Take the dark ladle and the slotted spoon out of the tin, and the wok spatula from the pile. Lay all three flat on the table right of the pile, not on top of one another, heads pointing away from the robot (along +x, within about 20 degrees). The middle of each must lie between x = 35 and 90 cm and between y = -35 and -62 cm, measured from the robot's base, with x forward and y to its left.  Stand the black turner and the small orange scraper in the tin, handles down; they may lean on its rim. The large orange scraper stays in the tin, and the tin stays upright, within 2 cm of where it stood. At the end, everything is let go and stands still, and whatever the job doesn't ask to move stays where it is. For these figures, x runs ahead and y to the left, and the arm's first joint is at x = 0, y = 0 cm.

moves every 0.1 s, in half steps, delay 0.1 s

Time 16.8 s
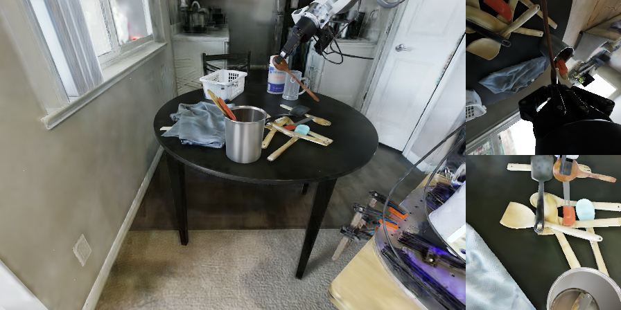C534 R545546466438570464493449414007e622465381

R549534549515516476494
R553536553517518474494
R562540562519522472494
R547530549515516478494
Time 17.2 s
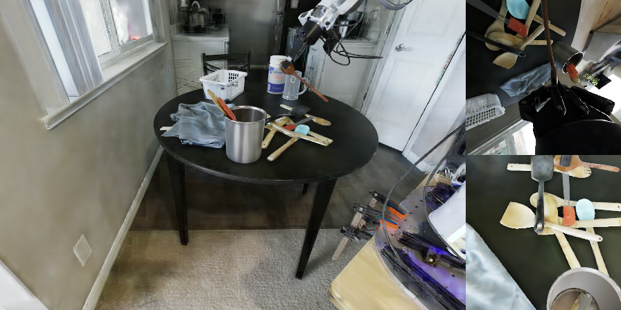C534 R552551472442576472482454413007e623464380

R549530551515518478494
R555532555517518476494
R564538564519522472494
R547528549515516476494
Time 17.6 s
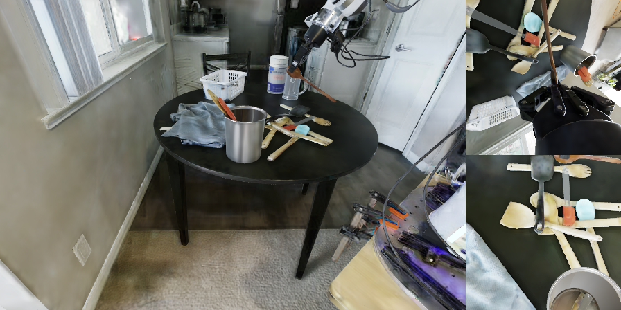C534 R562557479448583483467461414007e624464379

R549528551515516476494
R551530557517518474494
R562534566519520472494
R545526555515514478494
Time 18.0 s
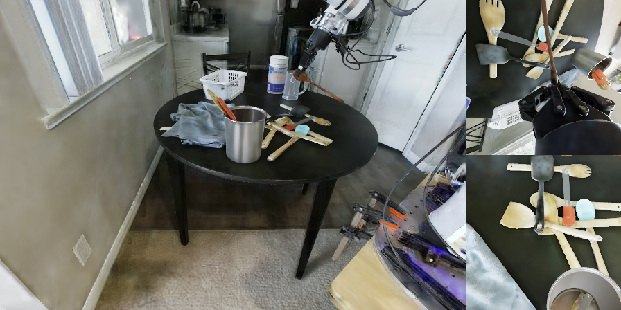C534 R570561485455589491455469416007e624464379

R547530557515516476494
R552534565515518474494
R560542575517520470494
R544534563515514476494
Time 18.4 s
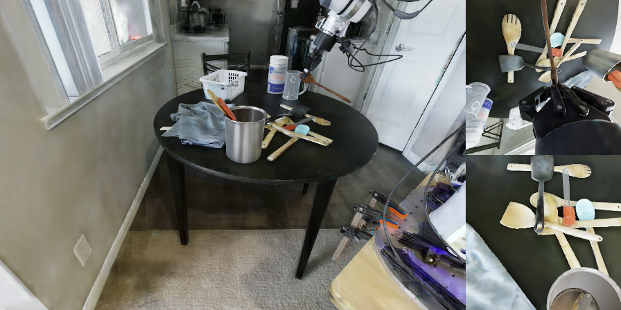C534 R578565490462592498445476420007e623464380

R546536565515514476494
R550536571517516474494
R560540577519518470494
R544530565515514476494
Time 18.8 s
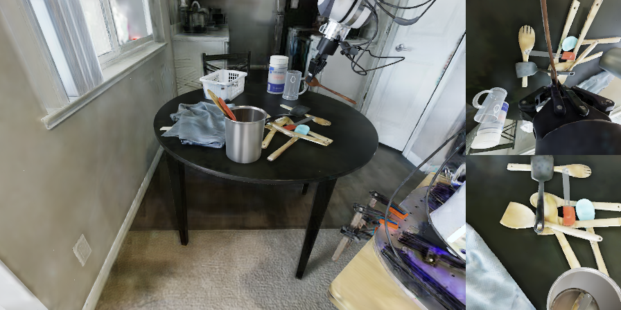C534 R588571498473596507434486426007e622466382

R544532567515514474494
R548532573517516474494
R556534583519518470494
R540526571515512476494
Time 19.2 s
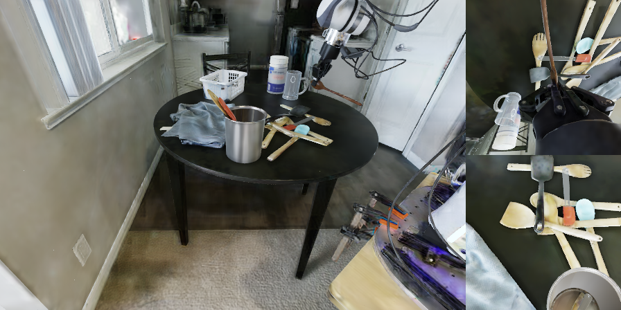C534 R597576503483598513426496433007e620469384

R540528575515512474494
R544528583517514472494
R552530591519516468494
R536524579517512474494
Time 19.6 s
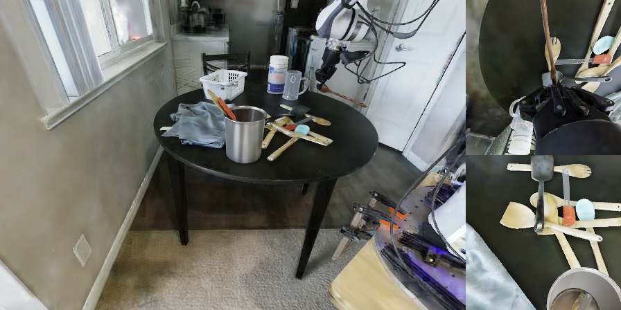C534 R604580508492598517421504439007e618472387

R536526581517512474494
R540526587517512472494
R550528593519516468494
R534520583517510474494
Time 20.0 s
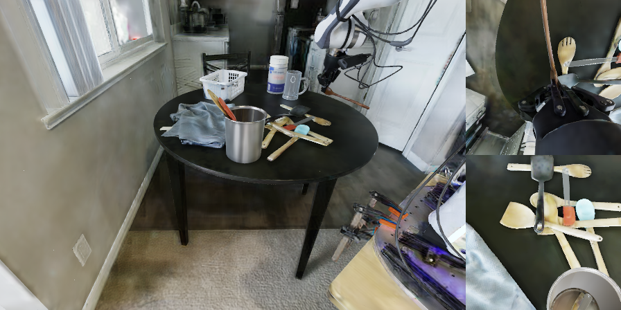C534 R613585514504598521416514448007e615477391

R534524585517510472494
R536526587517510470494
R546528593519514468494
R530520583517508472494
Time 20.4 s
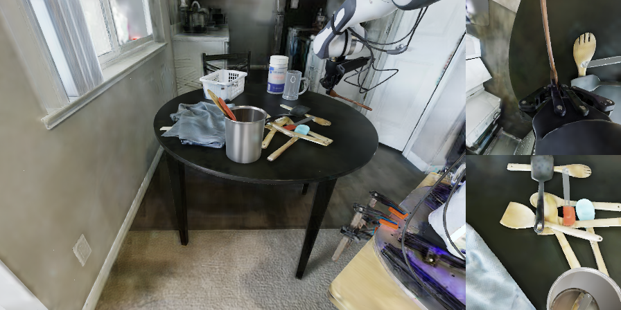C534 R622590521516596524413525458007e612484395

R528526583517508472494
R530532585517508472494
R528530585517508472494
R518544578515504474494
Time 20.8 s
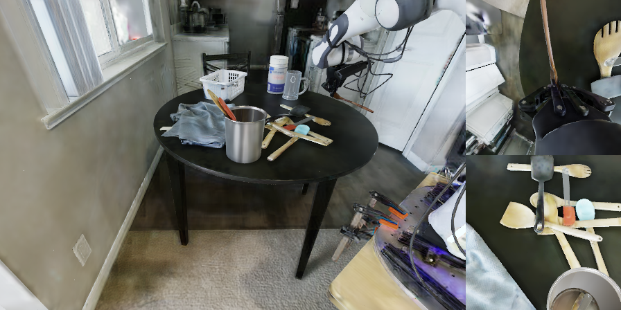C534 R631595527527593526412535468007e609493399

R506552568511500478494
R496554560510496482494
R489538554510494486494
R483530548510492488494
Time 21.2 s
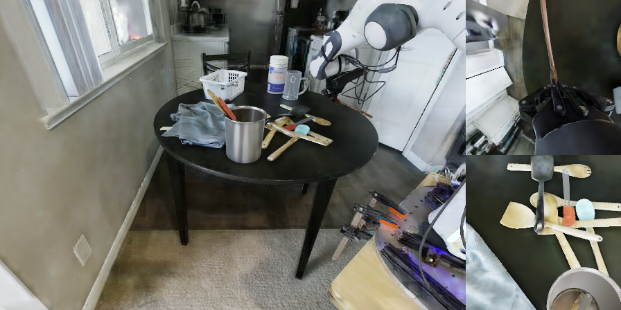C534 R635603531535590526413541474006e608502403

R479524545508490490494
R477520541508490490494
R477516539508488492494
R477516539508488492494
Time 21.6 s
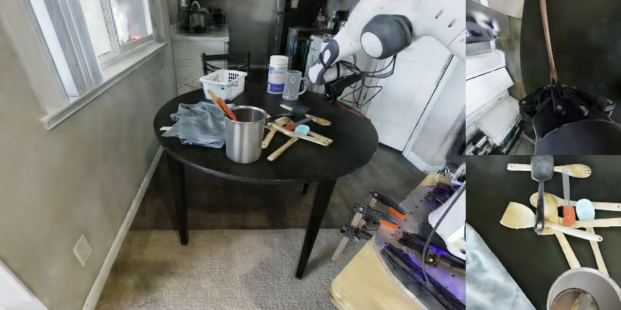C534 R636608532537589526413543475006e608507405

R475516537506488492494
R475516537506490494494
R473518535506490494494
R473518535506488494494
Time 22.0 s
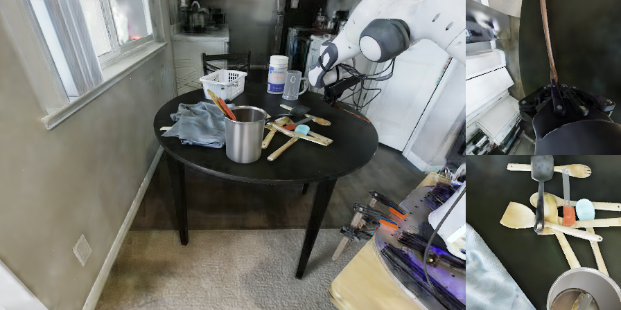C534 R636610533537589526414544475006e608508405

R471512535506488494494
R471508535506488496494
R469504535506488496526
R471502535506488496526
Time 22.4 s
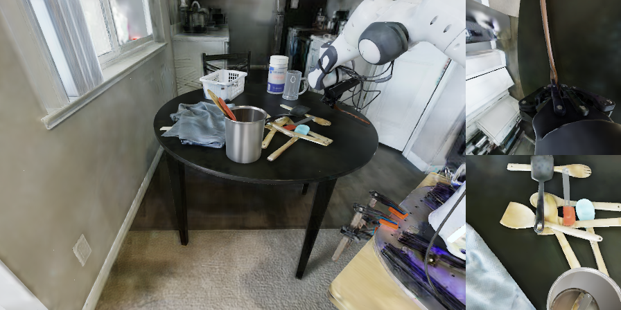C534 R637612533538589526414544475008e608510406

R471502533506488496524
R471502533506488496515
R473502529506490496506
R481500522504494496500
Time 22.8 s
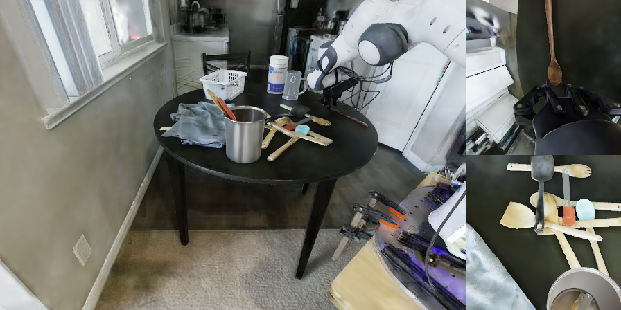C534 R635612535538588528415545473033e608511406

R488498514
R496498508
R502496502
R504496498
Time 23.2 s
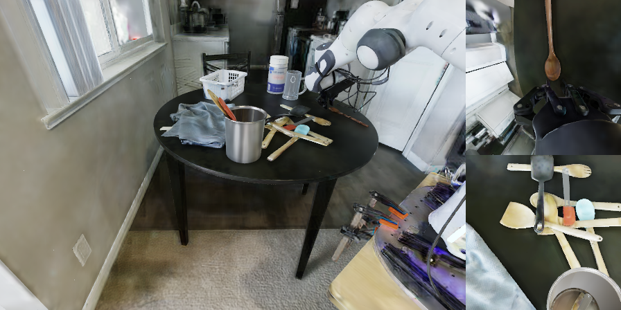C534 R633613537538587531416547472032e608513407

R504496496
R502498494
R500498494
R500498494
R500498494
R500498494
R500498494
R500498494
R500498494
R500498494
R500498494
R500498494
